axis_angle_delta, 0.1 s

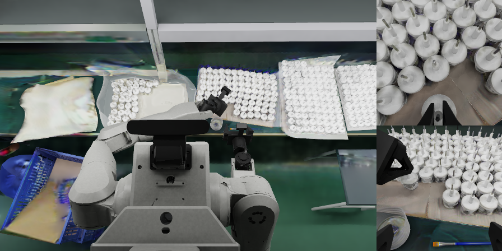R 365 -270 125, 91 -1 -42, -1 -100 0, 89. L 508 -210 78, 48 -43 -77, -66 -75 0, 8. Camera -31 -48 1257, 34 1 -94, -1 -100 -1

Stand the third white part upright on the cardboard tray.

right position: 0.0 0.0 0.0
left position: 0.5 -0.2 -0.7; rotation: 0.07 -0.98 0.19 0.3; gripper: 0.0
